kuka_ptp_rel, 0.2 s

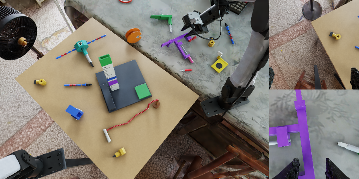R joints -14 112 73 -50 -40 -109, 368 -376 57, 16 62 -77, 98 2 22, 34. L joints 13 76 98 -85 6 10, 268 446 308, 45 0 -89, 2 -100 1, 94. Camera -83 15 709, 36 -10 -93, -32 -95 -2

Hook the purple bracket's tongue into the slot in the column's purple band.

R: PTP_REL {A1 0.62, A2 0.12, A3 -0.70, A4 1.27, A5 -0.01, A6 0.87}
R: GRIP(34.2)
